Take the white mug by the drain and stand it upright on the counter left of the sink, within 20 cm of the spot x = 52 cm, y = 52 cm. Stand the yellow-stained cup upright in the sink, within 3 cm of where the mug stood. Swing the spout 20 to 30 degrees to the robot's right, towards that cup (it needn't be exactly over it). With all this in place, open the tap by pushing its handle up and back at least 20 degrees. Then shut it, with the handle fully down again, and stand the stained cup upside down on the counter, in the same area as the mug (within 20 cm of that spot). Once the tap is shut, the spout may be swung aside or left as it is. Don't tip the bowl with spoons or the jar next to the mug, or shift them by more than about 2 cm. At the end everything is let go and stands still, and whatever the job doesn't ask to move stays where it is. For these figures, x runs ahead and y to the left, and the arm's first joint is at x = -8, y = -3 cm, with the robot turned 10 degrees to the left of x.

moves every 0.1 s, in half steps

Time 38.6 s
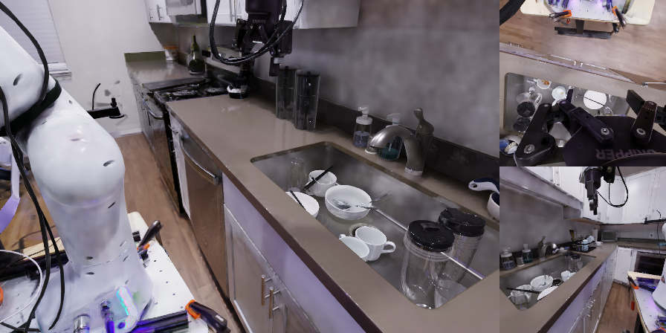C527 R501526408493600495436499577088e412461337

R518524505501502497495
R534548509501504494495
R551572513500506493500
R547564511500506493500
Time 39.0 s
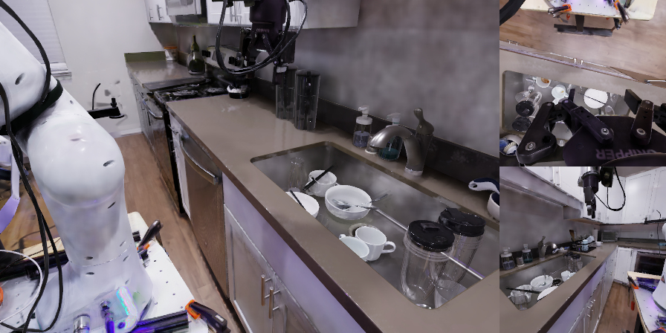C527 R504532409494600496436499577083e413461338

R552568507500508493500
R558568509501508490500
R562576508501508490500
R551560506501506490500
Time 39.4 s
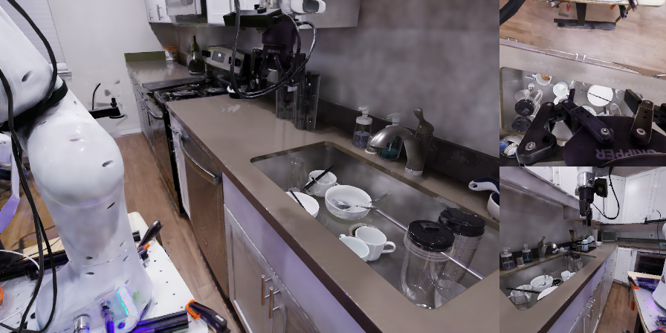C527 R510540411496600497438501579083e417460341

R551564506501508490491
R556566507501508490491
R562574508500508488493
R551560506499508491500
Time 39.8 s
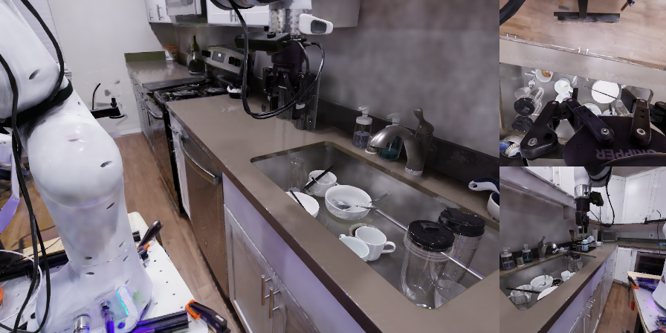C527 R517551413500600497441502581074e422459346

R551564506499508491500
R556566507501508490500
R562574508502508489500
R551560506501506490500
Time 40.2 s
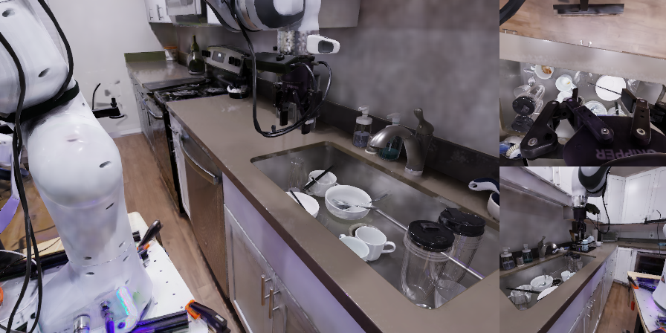C527 R524561415503600498443504582074e428459350

R553564505499506491491
R556566507501508490491
R563574510500508488494
R551560506499508491500
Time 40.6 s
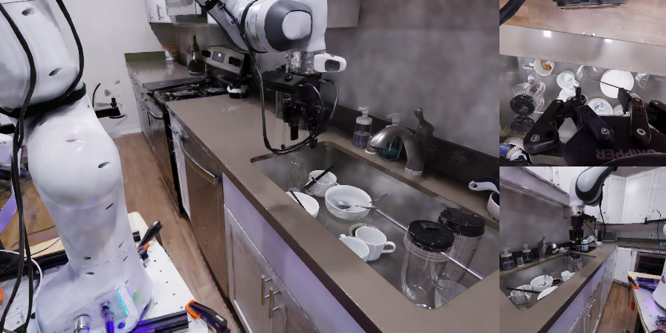C527 R530569417506600498445505584064e434459354

R554564506499506491496
R558566509501508490500
R567572512502508489500
R556558510501506490500
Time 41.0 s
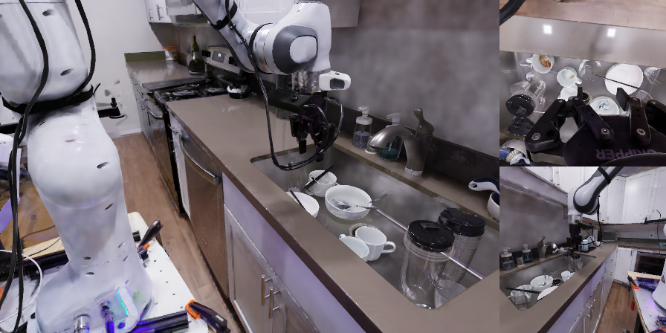C527 R537581418510600498448506585060e442461360

R559562510499506491495
R564562511499506491495
R571570514501508490500
R562556513502506492500
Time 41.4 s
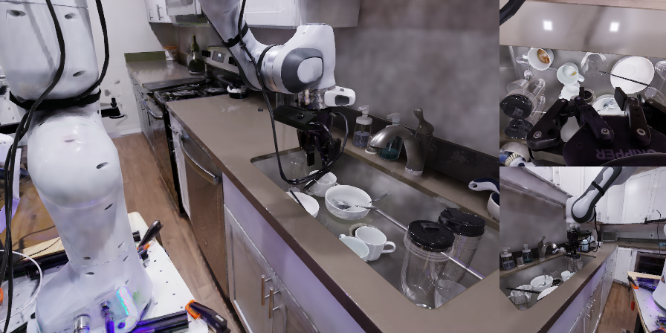C527 R543590420513599498451508587055e450464365

R564562511501506490496
R566566515501508490500
R572572516501508490500
R561560514500506493500
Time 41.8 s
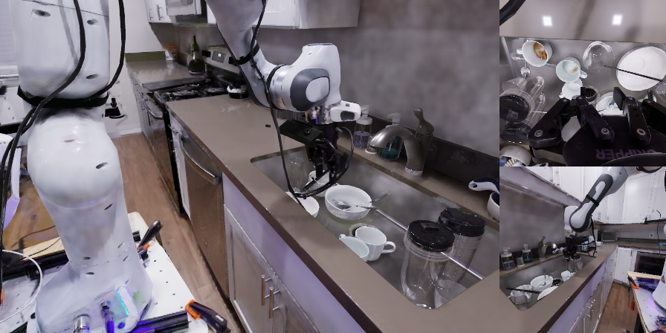C527 R549600421516599498454509588051e458468370

R563564514499506491495
R567566517501506490495
R573572518501508487500
R559560515501506490500
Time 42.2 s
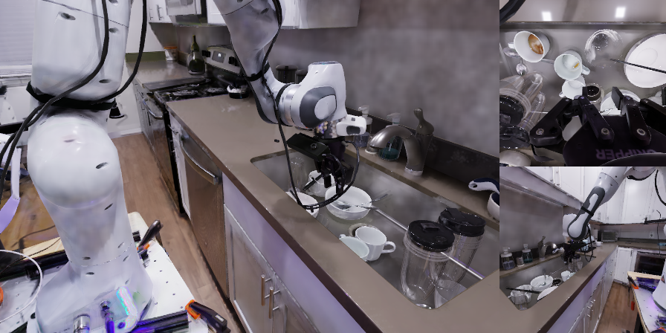C527 R556609423519598498456510589046e466474375

R562564515501506490495
R564568519501506490495
R568570521501506490500
R559560519501506490500
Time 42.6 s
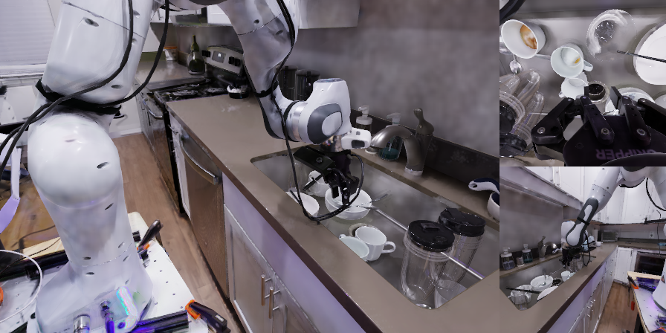C527 R562617424521598498459511591041e472479379

R556556517501504490500
R550548516499504491500
R547542515499504491500
R544534513500504493500
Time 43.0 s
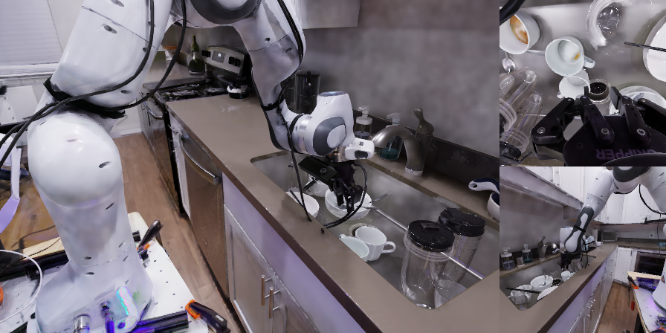C527 R568626426523597498462511592041e478487383

R538528511500502493500
R534524509500502493500
R530520507500502493500
R529518508500502493500
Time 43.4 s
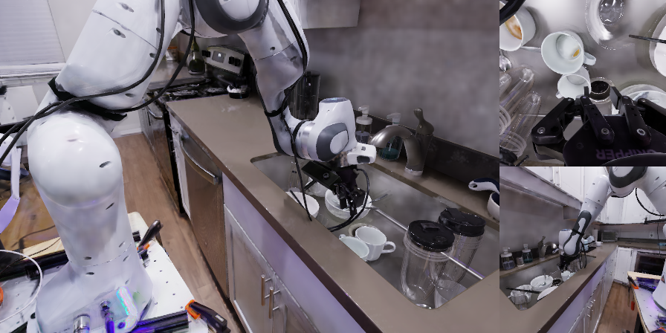C527 R571629427525597498463512592041e480490385

R528518506500502493500
R526516507500502493500
R523512507
R519508504
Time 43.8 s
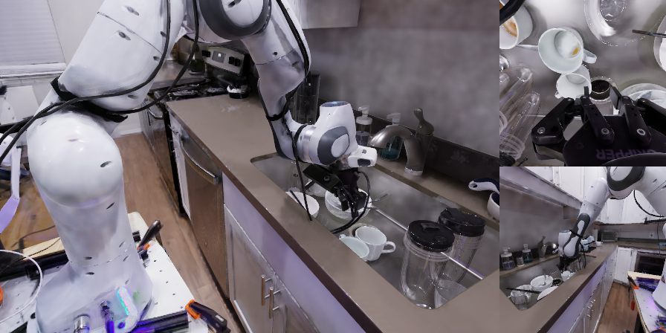C527 R572632427526597498463512592041e481492387

R517504504
R515502502
R515500502
R514500503
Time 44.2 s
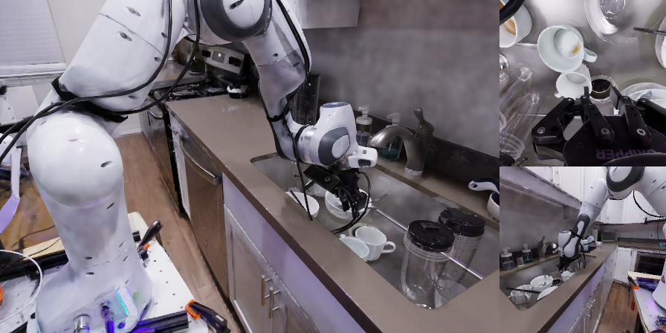C527 R573632427527596498464512592041e482493387

R511500502
R506502501
hold
hold
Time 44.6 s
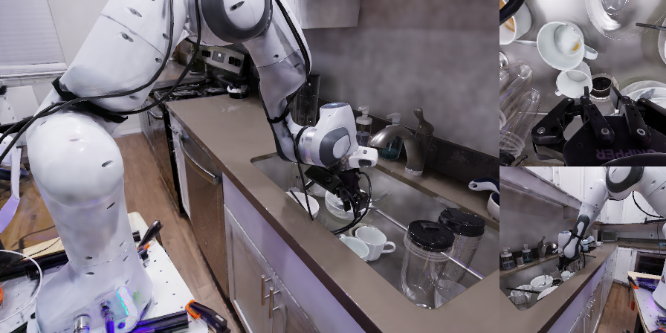C527 R574632428528596497464513592041e482494388

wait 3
R513524499
R529550498
R529552498
R537566498
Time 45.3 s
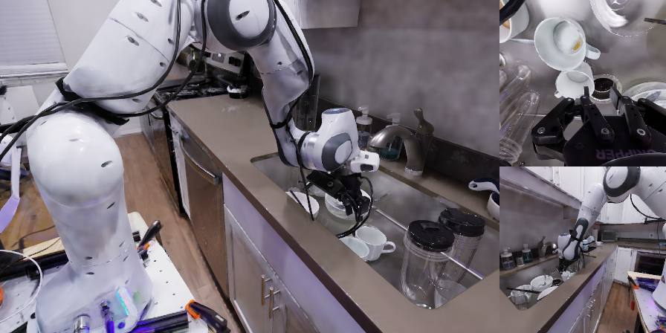C527 R576637427528596497464514592041e484498389

R536568501
R533556503
R528552503
R522544505
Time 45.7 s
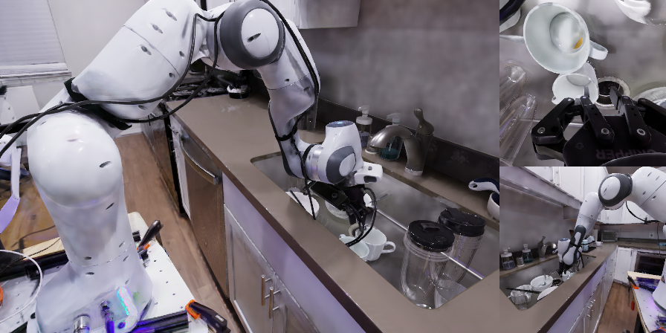C527 R580645427528596496464514592041e488505390

R518538505
R515532505
R512528504
R510524505
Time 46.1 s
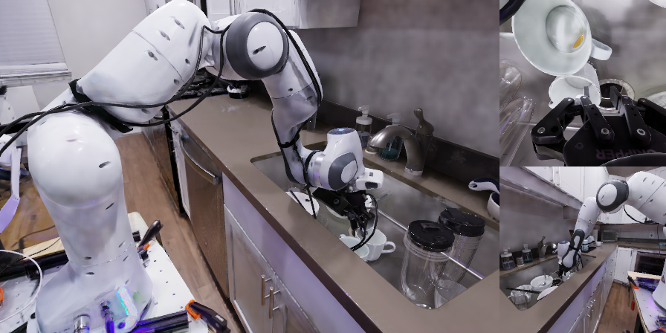C527 R582649427529596496464515592041e490509391

R509522504
R508518505505498504500
R508518505505500504500
R505518504505498504500
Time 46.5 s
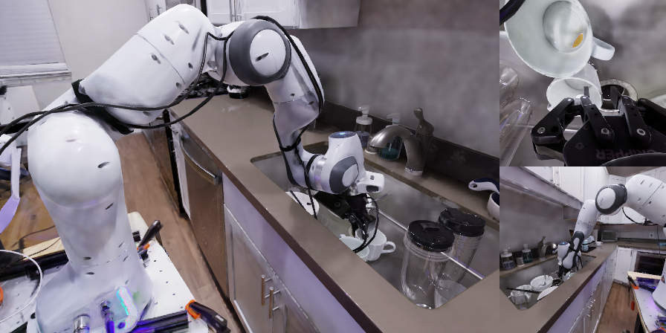C527 R583652427529596496464515592041e491512391

R503514505
R500510504
R502506506
R500504504
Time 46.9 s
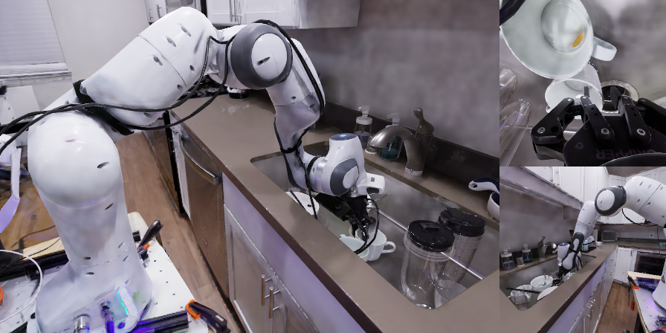C527 R583653427529596496465515592041e492513391

R500502504
R498502504
R499502503504498502460
R498502501502500503460
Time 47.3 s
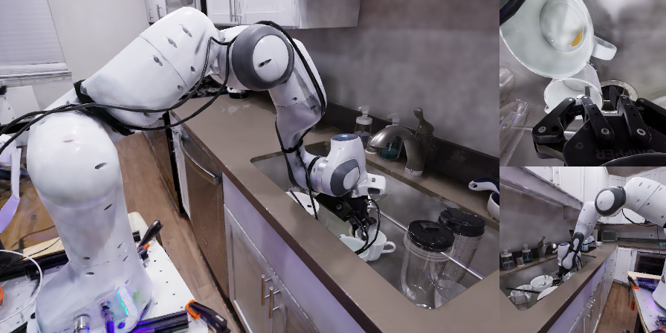C527 R584654427528596497463513592033e492513390

R498500501501500502463
R498500501500500500472
R498500501500500500481
R498500501500500500490
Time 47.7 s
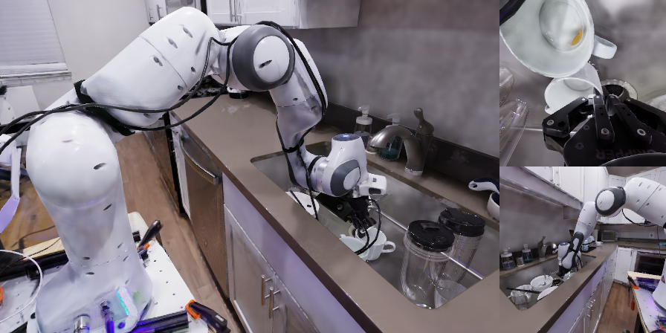C527 R584653427527596498463512592007e492513390

R497502499500500500494
R497502499500500500494
R497502499500500500494
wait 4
R498470501504500491494
R501438502508500483494
R494398502510502479494
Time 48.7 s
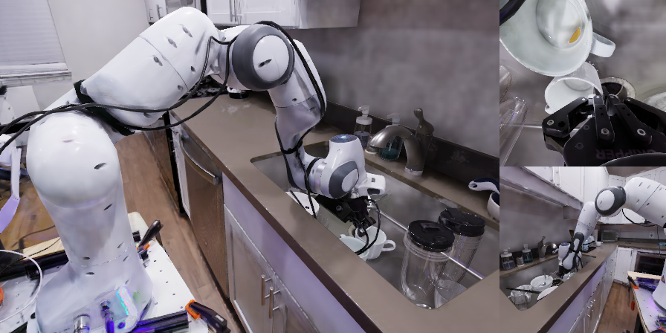C527 R584652428531595501463511592007e492512390

R488360496508504479494
R472324494506504484494
R471348492504504491494
R459342491503504493494
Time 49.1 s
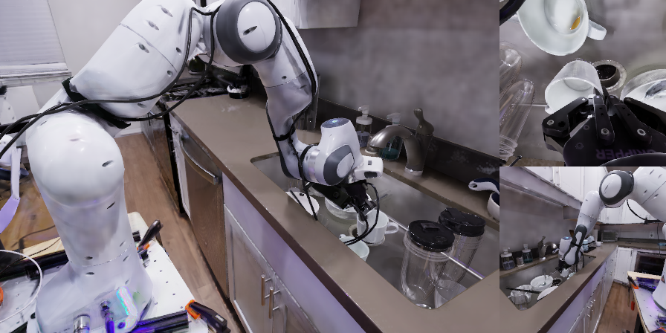C527 R584636430539592505463511592007e485501390

R444342493
R428336498498506501494
R435368498
R425366505496504505494
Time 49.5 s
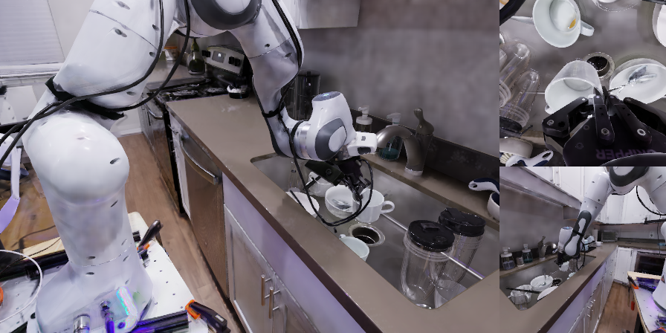C527 R577619433540592506463510592007e476488388

R420362508496504505494
R413362531496498505494
R408362553496494505494
R416384565495490503494
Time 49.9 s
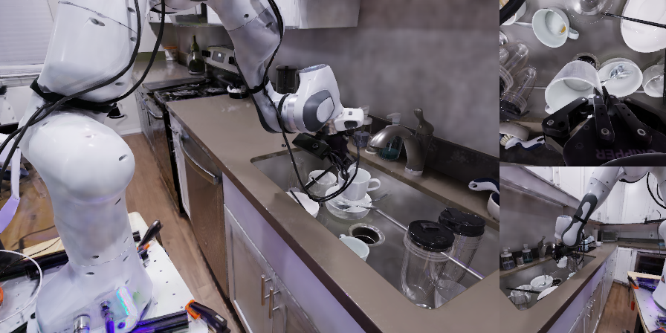C527 R567605441537593506460510591007e466479386

R426410566497490502494
R438430563497490502494
R458450538496496500494
R464460540496496500494
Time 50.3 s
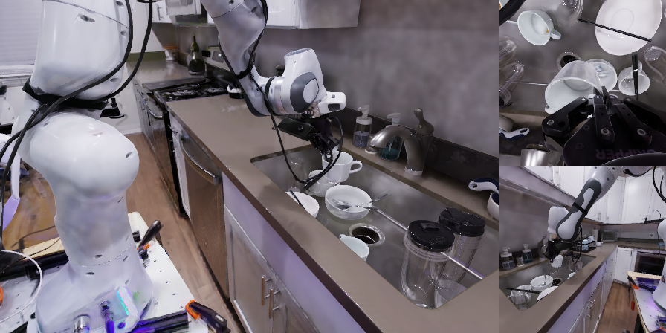C527 R557598452535593508454510588007e460475385

R467462549497496499494
R464460563497494499494
R474460552
R475462558496496498494
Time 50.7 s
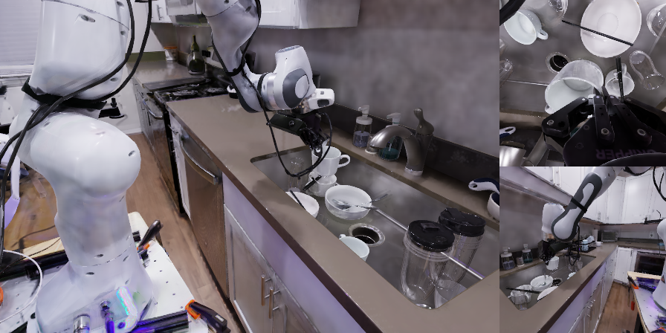C527 R550598461534594510450509586007e459475387

R476466563496496498494
R472470572495494496494
R483472558495496496494
R483474563495496496494
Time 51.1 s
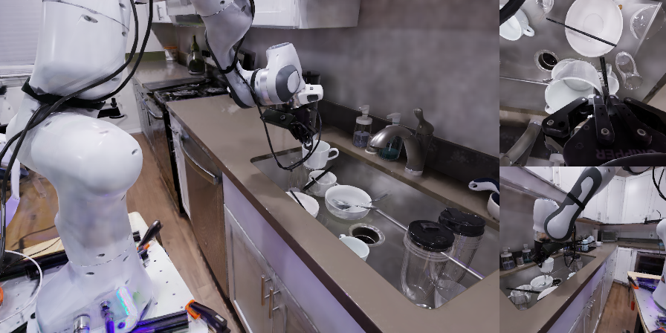C527 R544597471533594512445509583007e457476389

R483476567496496498494
R479474575496494498494
R486474561495498496494
R484474565495498496494
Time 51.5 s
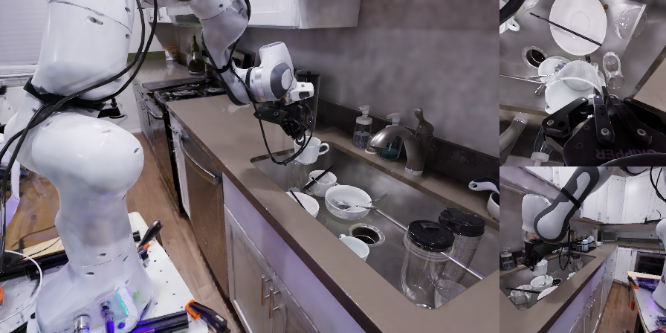C527 R538597482532594513441509580007e457478393

R483474570495496496494
R478474580497494495494
R486474563
R485474566497498495494
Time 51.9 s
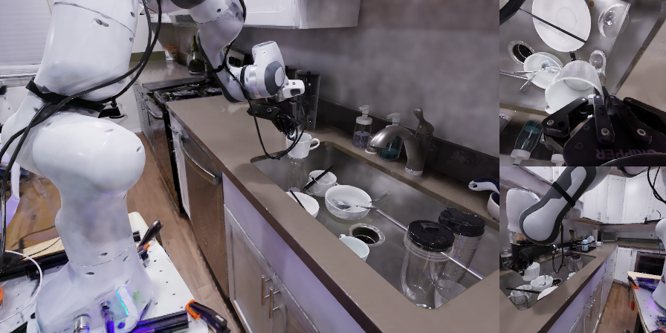C527 R532597492531594515437508577007e456480397

R485474569495496496494
R481472578495496496494
R487472565497496495494
R485474569497496495494
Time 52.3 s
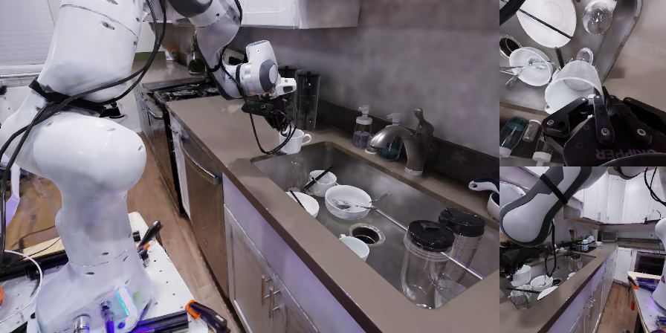C527 R527597502530594516434508574007e455484401

R484474572498496497494
R479474579496496498494
R488472567
R486474571497496495494
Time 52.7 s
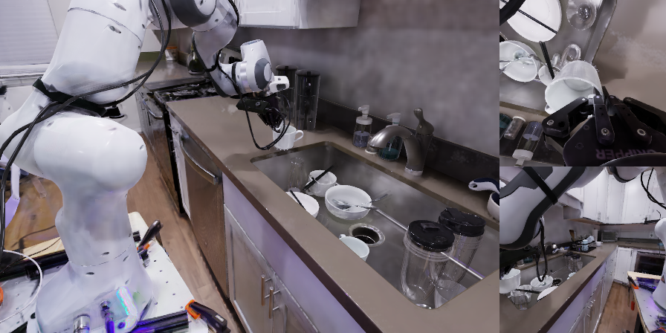C527 R521597512528594517430508571007e455487405

R483474575497496495494
R477474583498494497494
R486474568498496497494
R486482568497496495494
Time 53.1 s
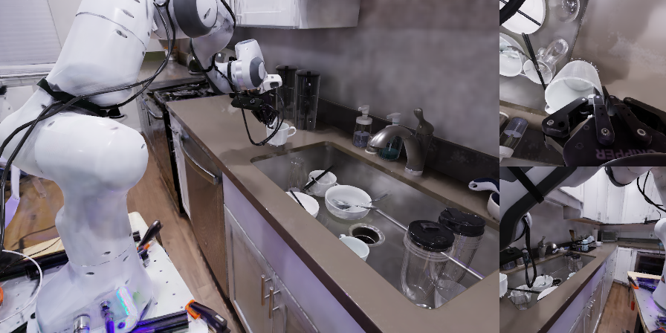C527 R516597522527595518428508569007e454492409

R490490563495498496494
R491494560495498496494
R498490549
R503494538
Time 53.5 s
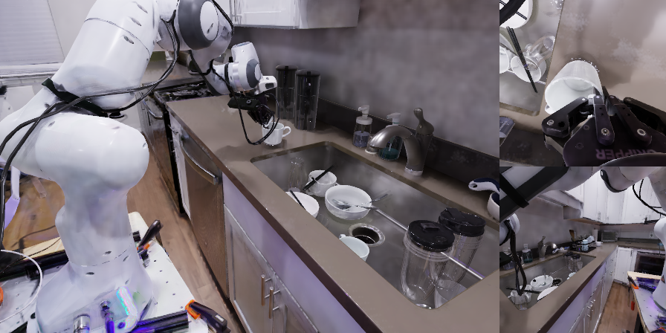C527 R512601530527595518426508566007e454498414

R508496528498500497494
R509496522
R510494520
R511490517
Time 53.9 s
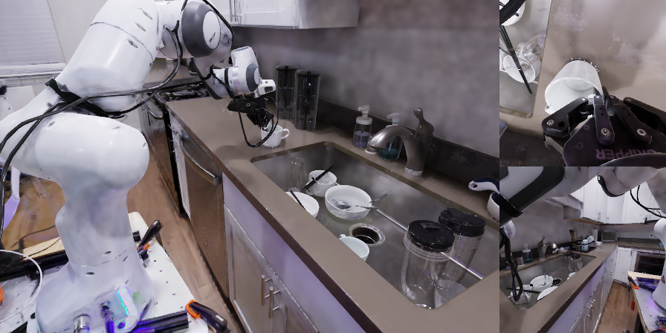C527 R511604533526595518425508566007e454502416

R512488511
R511494507
R509500504
R509506504
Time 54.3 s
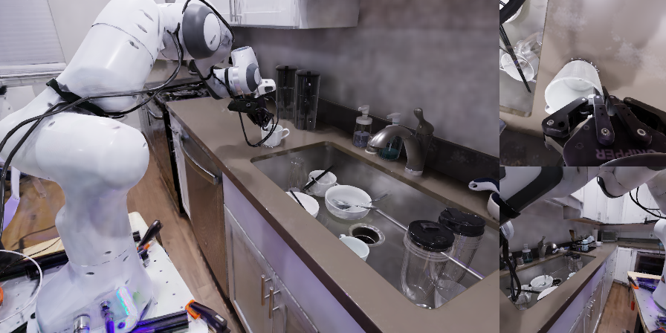C527 R511604534527595519425508566007e454503417

R508506502
R508506502
R508506502
R508506502
R508506502
R508506502
R508506502
R508506502
R504504500497502495530
R502500499497502495530
R502500499497502495528
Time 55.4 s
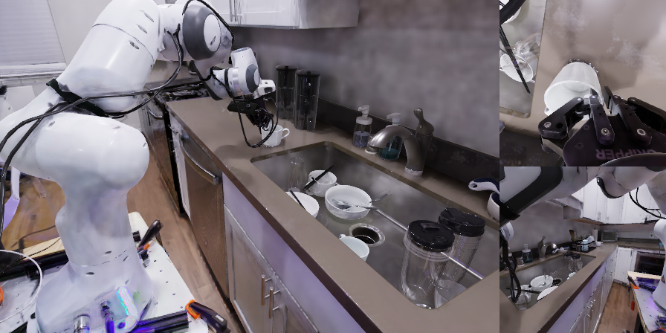C527 R511605534526595518425508566017e454503417

R504494500498504497519
R496444490498508497510
R488396481498514497500
R496388453497522495500
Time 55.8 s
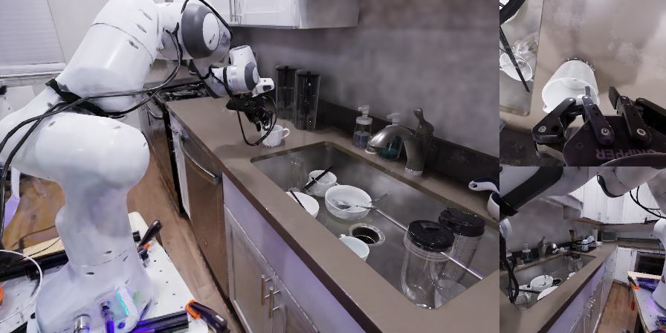C527 R510603535527595519425508566036e454502417

R506396420495530496500
R517422399493534497500
R530456384492536498500
R538478377492538498500
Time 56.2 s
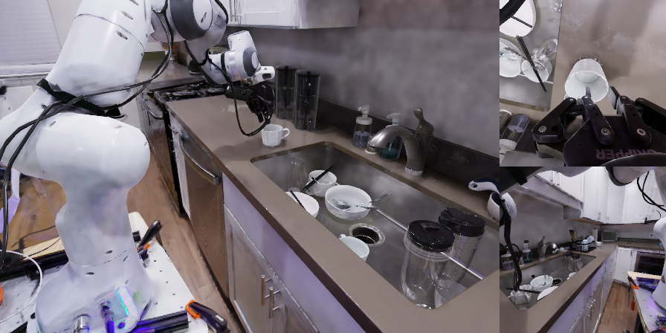C527 R512591527529595515435508576036e451493411

R543490373491538496500
R531490395493530497500
R531488400495530496500
R533486399497532495500
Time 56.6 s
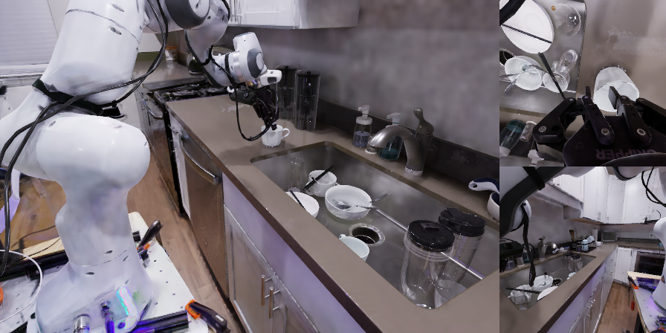C527 R517593514530595508447510584036e451488408

R540486392497534495500
R533484410497528495500
R535484409498528494500
R535486406498530494500
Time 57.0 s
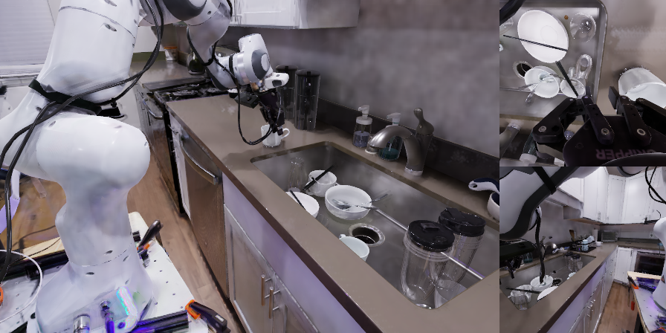C527 R523594503530595502458511590036e451485404

R542488398498532494500
R533486413500526496500
R534484412501528494500
R537484408501530494500
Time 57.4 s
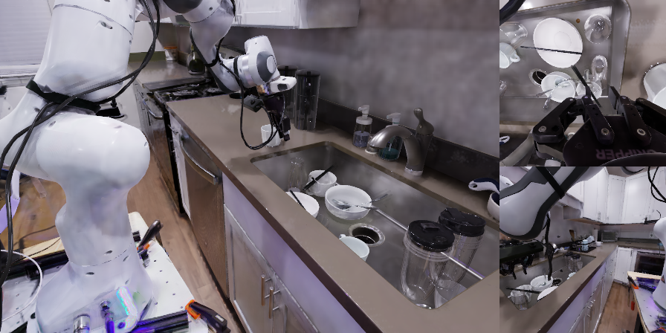C527 R528595492531595497470512595036e451482402

R541486401500534496500
R534486415500526496500
R535486414500528496500
R537486408500530496500
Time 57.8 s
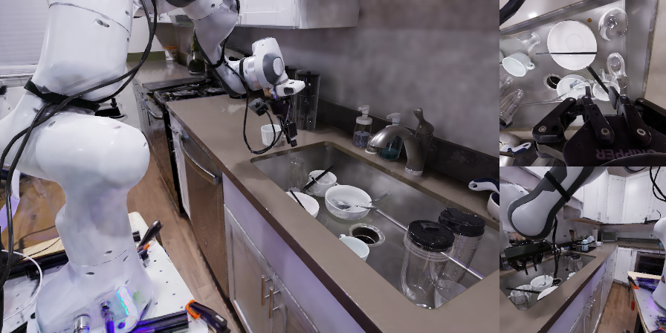C527 R533596482530595493481513597036e452480399

R541488401498532494500
R534486415498526494500
R534486415500528496500
R534486412501530494500
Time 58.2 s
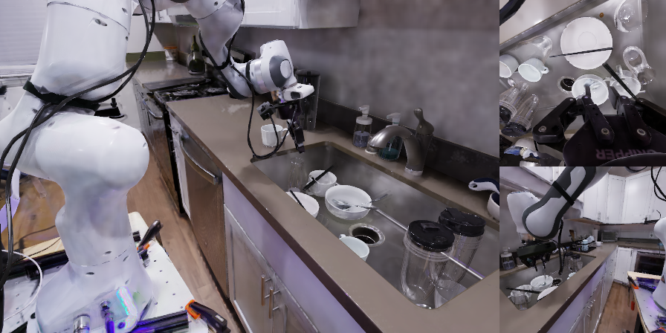C527 R539598471529595488494514599036e453479397

R541486403500532496500
R533486418500526496500
R532490416500528496500
R534494415500530496500
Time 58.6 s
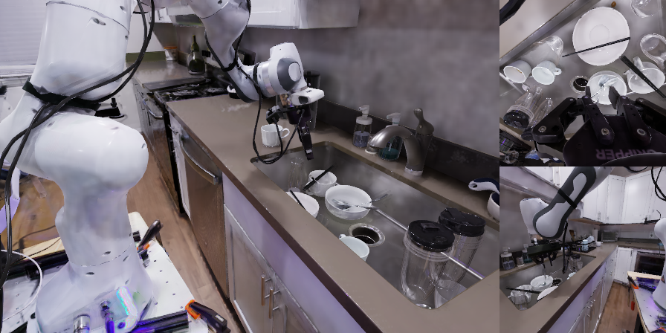C527 R545599459528595484508515599036e455478395

R535500406500532496500
R531496421500526496500
R532506423501526497500
R533516425502526496500
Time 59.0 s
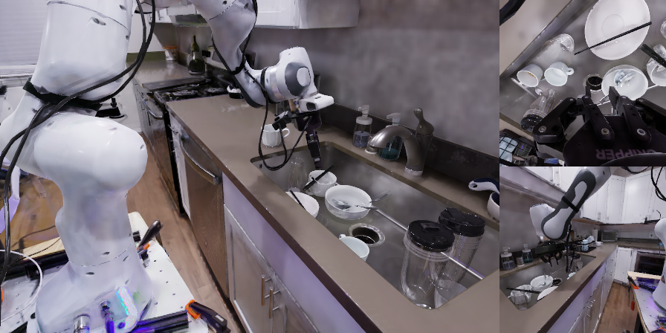C527 R550601448526594479519516597036e457478394

R538526422502528496500
R530524436502524496500
R532534439501524497500
R533544444500524496500
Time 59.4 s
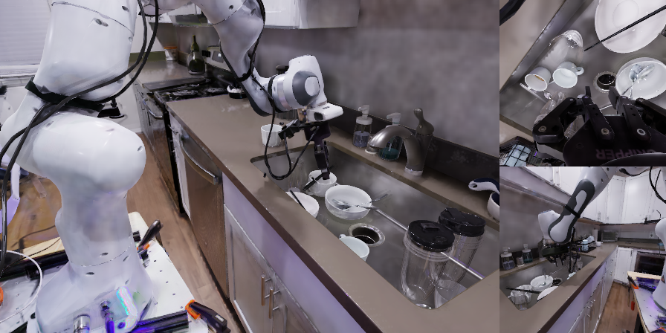C527 R554606439524594477528516595036e459479393

R538554440500524496500
R533544451500520496500
R536548449501520497500
R539550449502520496500
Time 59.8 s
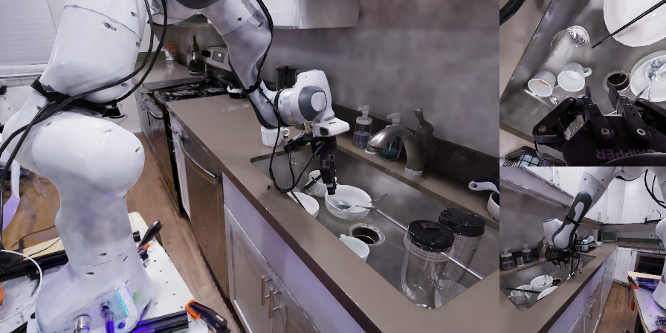C527 R557614431522594474536517592036e463483395

R542554447501522494500
R539544457500518496500
R537540462500518496500
R536532470500516496500
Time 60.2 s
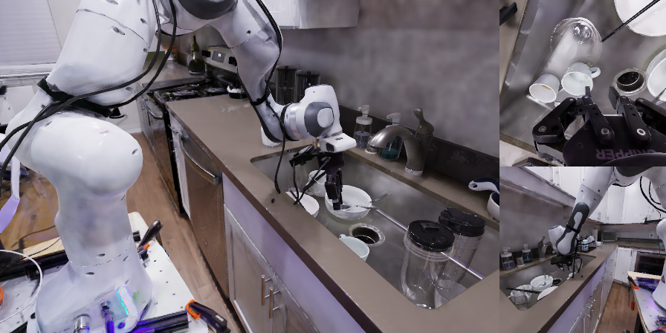C527 R561624423520594473543517589036e468488397

R534526476500514496500
R533520477500512496500
R530516481500512496500
R528512485501512494500
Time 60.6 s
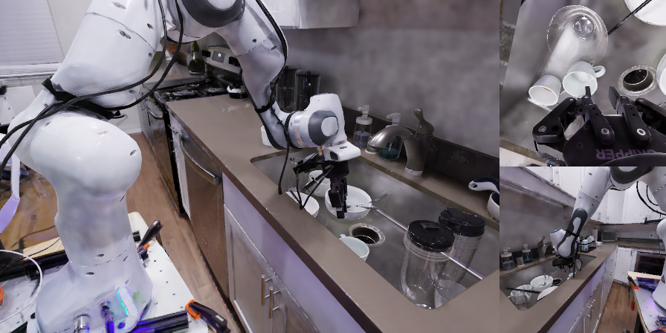C527 R564628420519594472547517587036e470491398

R526508488501510494500
R524506489500510496500
R521506489500508496500
R523506488500508496500
